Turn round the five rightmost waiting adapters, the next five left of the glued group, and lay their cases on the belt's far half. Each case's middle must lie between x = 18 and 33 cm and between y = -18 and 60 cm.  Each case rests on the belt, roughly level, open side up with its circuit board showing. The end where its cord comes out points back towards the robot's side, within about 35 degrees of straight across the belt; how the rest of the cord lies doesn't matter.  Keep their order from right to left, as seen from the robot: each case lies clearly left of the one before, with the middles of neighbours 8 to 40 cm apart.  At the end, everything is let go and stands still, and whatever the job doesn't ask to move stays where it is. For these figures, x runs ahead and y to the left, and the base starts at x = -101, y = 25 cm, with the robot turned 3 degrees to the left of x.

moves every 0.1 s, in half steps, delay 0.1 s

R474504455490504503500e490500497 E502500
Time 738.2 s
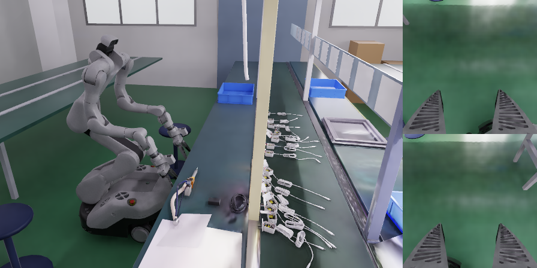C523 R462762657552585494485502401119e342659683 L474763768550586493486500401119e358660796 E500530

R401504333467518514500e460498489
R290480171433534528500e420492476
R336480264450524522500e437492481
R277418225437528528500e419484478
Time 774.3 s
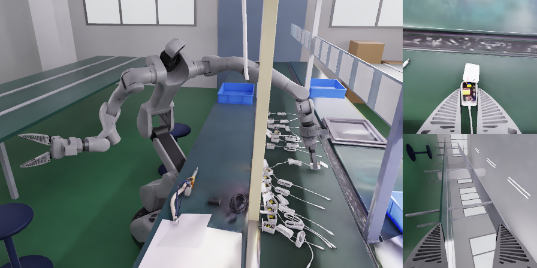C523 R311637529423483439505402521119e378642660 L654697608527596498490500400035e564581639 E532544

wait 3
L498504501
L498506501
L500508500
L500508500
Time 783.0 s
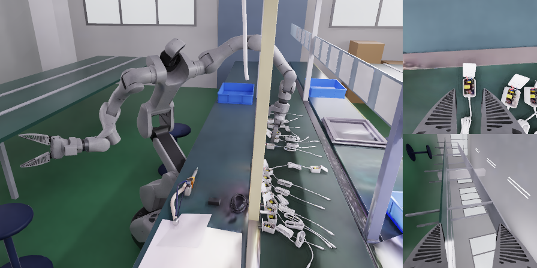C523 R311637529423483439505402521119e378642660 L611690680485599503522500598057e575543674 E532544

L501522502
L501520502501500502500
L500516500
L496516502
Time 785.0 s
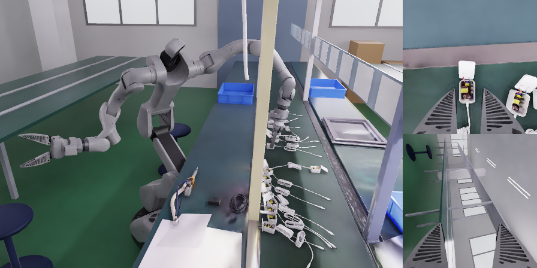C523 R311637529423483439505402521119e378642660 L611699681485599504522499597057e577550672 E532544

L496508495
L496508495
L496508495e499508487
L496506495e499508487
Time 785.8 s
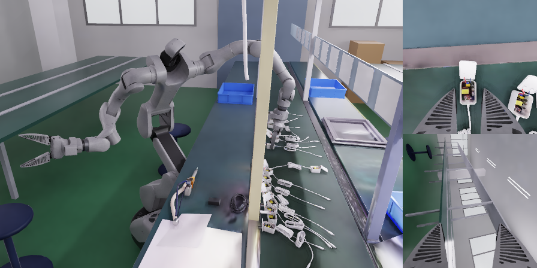C523 R311637529423483439505402521119e378642660 L611701680485599504522500597057e577551670 E532544

hold
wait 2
L498500501501500502495
L498500501500500500495
L499500498500500500489
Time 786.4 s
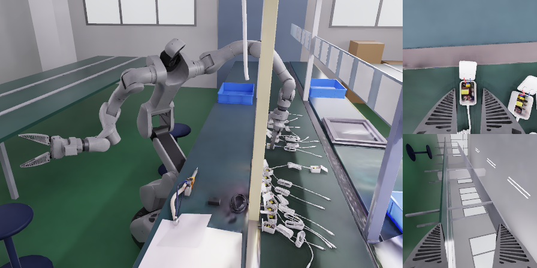C523 R311637529423483439505402521119e378642660 L610701681484599504522500598052e577552670 E532544

L501500497500500500489
L502500499500500500489
L497500499500500500489
L498500501500500500489
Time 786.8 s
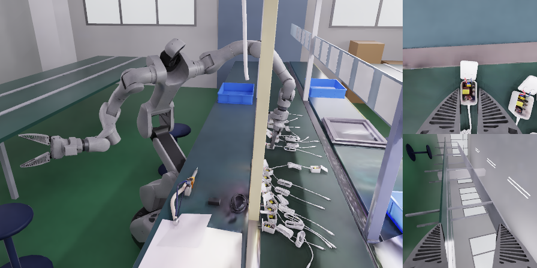C523 R311637529423483439505402521119e378642660 L610701680484599504522500598035e577552670 E532544

L500500500500500500489
L502500499500500500495
L502500499500500500495
L500488500500500500495
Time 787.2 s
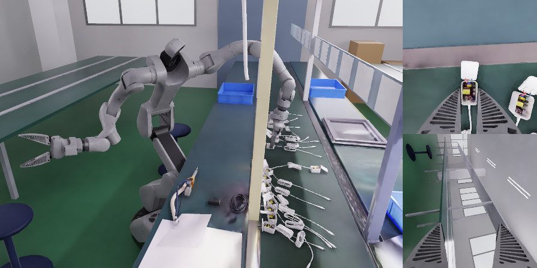C523 R311637529423483439505402521119e378642660 L611701680484599504522500598035e577551670 E532544

L498476501500500500505
L500468500
L500468500
L501478502
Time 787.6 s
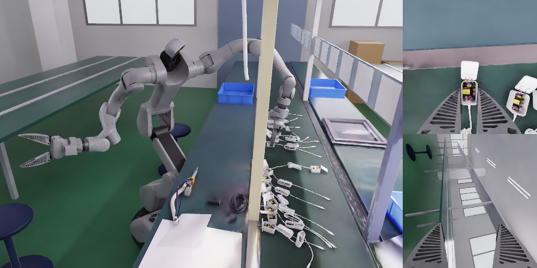C523 R311637529423483439505402521119e378642660 L610696680484599503522500598035e576548670 E532544

L501488502
L500496504
L500498504
L500498504
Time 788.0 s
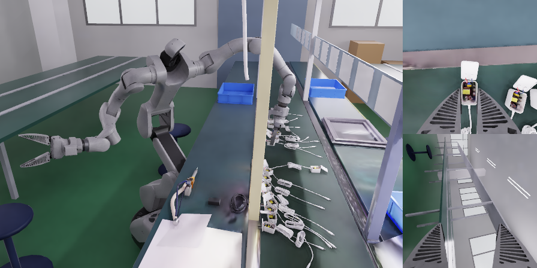C523 R311637529423483439505402521119e378642660 L610695680484599503522500598035e575547670 E532544

L500498504
L500500504
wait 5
L500492496e495496493
L502468480500502500500e485482480
L502434454495504498500e469462463
L505400430492504497500e450446450
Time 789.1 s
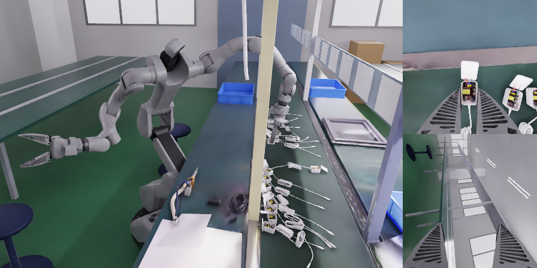C523 R311637529423483439505402521119e378642660 L610689678485599504523500597035e571543666 E532544

L506374417492504492500e433436440
L503356407492504491500e415430434
L499342402490502487500e401432436
L497338401487498484500e392438442
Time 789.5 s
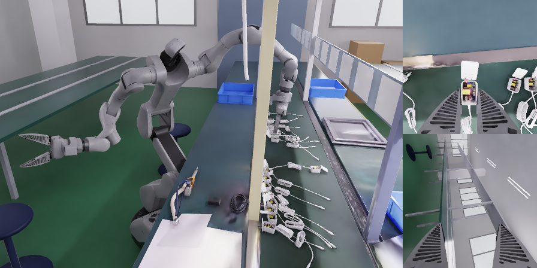C523 R311637529423483439505402521119e378642660 L611662662490599499524504597035e557532656 E532544

L493342403486498482500e389448450
L489354409486498482500e395460458
L487374419487498484500e406470469
L487404436487498486500e425480478
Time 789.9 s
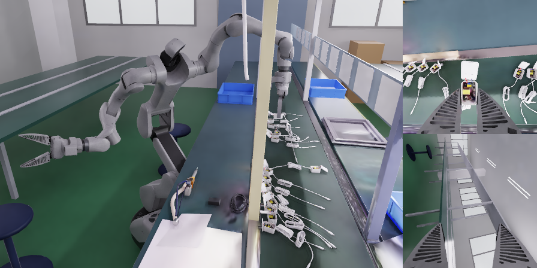C523 R311637529423483439505402521119e378642660 L609634646501599490523510597035e539523648 E532544

L490440456492498491500e451490486
L494474476e478496494
L497492488
L499498494
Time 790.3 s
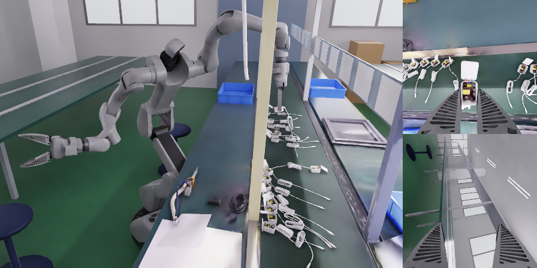C523 R311637529423483439505402521119e378642660 L608627642505599487523512597035e531521645 E532544

L499500494
L499500494
L499500494
L499500494
L498500496
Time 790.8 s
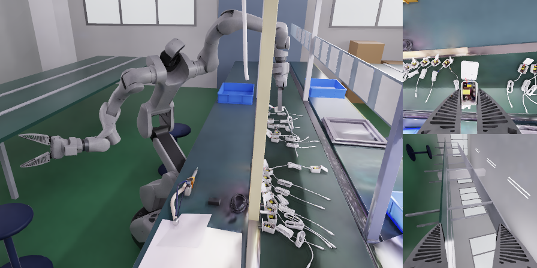C523 R311637529423483439505402521119e378642660 L608626641505599486522512597035e531521646 E532544

hold
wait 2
L499500498501524497500
L500500500501546493500
L508494499502572488500
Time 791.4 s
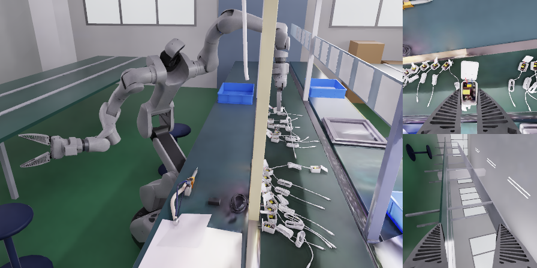C523 R311637529423483439505402521119e378642660 L607627641505599487538510592035e530517650 E532544

L506494498501592487500
L505492491498600486500e499442603
L502492490498600486500e500454596
L500494489499600487500
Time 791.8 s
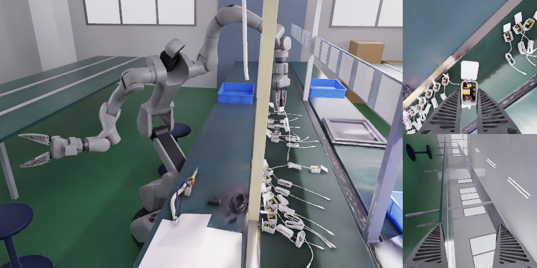C523 R311637529423483439505402521119e378642660 L608627642506599487588501547035e529508665 E532544

L495498489502602488500
L493498490503602488500
L493498490503602486500
L492498491502602488500
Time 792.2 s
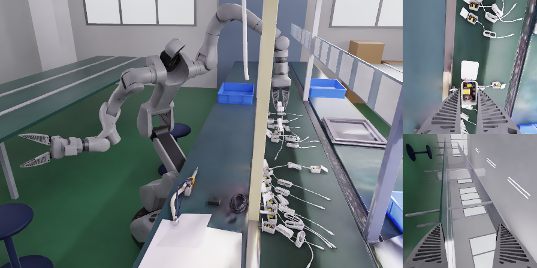C523 R311637529423483439505402521119e378642660 L609626641507599487597490476035e531504678 E532544

L491500493502602490500
L491500495503600488500
L494498496503600488500e524506516
L496498495503602488500e527510506
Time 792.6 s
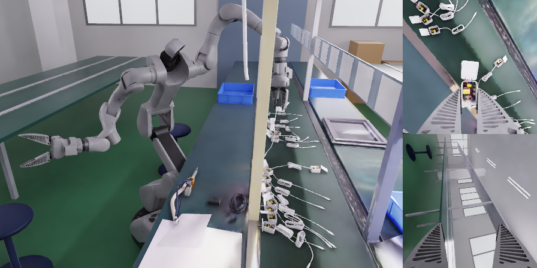C523 R311637529423483439505402521119e378642660 L608626641507599486547484413035e536504686 E532544

L495502498505602487500
L493504499505582491500
L495502498502564495500
L498504501501534497500
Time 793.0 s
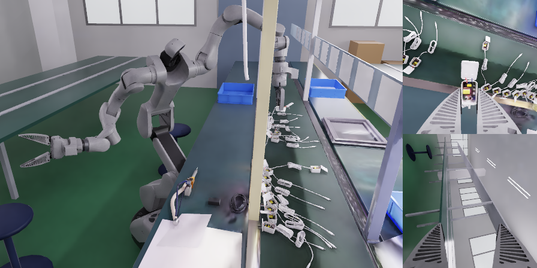C523 R311637529423483439505402521119e378642660 L608626640506599486497486401035e540506688 E532544

L496504502500510500500e504502494
Le497500488
L499504509
L499504507
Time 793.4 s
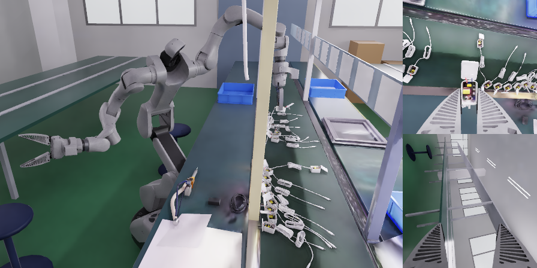C523 R311637529423483439505402521119e378642660 L607626640506599484493485401035e541506689 E532544

L499504507
L501504506
L502502504
L501502502
hold
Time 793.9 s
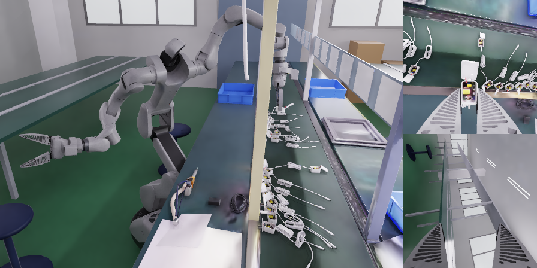C523 R311637529423483439505402521119e378642660 L607627641505599485493486401035e542507688 E532544

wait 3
L506502498e504502494
L519510494500498500500e514510483
L539522490502494499500e529520466
L556538484504492498500e541532449
L571552478504492498500e553546436
